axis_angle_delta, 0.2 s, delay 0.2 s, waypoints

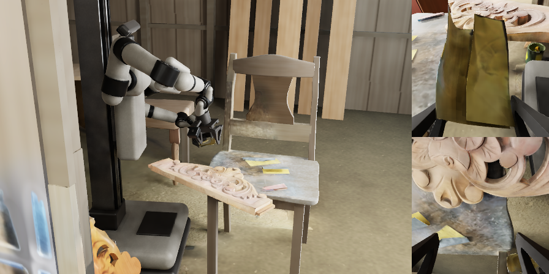R 316 -17 148, 23 13 -96, -90 41 -16, 80. L 276 220 45, 30 -91 -30, -95 -26 -15, 64. Camera 479 -1818 827, -9 93 -34, 100 10 0

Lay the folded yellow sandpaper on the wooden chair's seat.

right position: 1.6 0.1 -0.6; rotation: 0.56 0.19 -0.81 12.3; gripper: 7.6
left position: -0.6 6.2 -1.5; rotation: 0.06 0.30 0.95 10.3; gripper: 5.7
